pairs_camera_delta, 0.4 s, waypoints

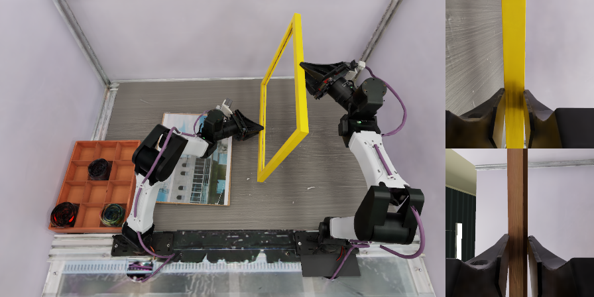R 222 -221 748, -64 -73 24, -19 45 87, 20. L 134 -76 1014, 88 -31 36, 19 -45 -87, 20. Camera 954, -2 -50 -87

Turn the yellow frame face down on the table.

R: position x=-30 y=-11 z=-3 rotation rx=-1.5 ry=+5.2 rz=-2.8 grip=-20 | L: position x=+1 y=+1 z=+0 rotation rx=-2.0 ry=+5.5 rz=-2.6 grip=-20
